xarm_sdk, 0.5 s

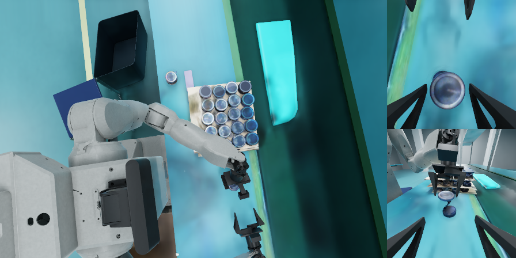R 464 -223 105, -10 99 -8, 99 10 -1, 88. L 437 -90 89, -4 -52 -85, -99 -9 10, 75. Camera 265 81 1216, 2 11 -99, 99 -14 0
right.set_servo_cartesian([464.2, -223.0, 105.5, -171.0, -85.3, 86.9])
right.set_gripper_position(832)
left.set_servo_cartesian([437.2, -90.0, 89.1, 173.1, -30.8, -81.2])
left.set_gripper_position(711)

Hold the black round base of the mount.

right.set_gripper_position(846)
left.set_servo_cartesian([438.5, -77.7, 124.6, 172.8, -37.1, -80.1])
left.set_gripper_position(847)
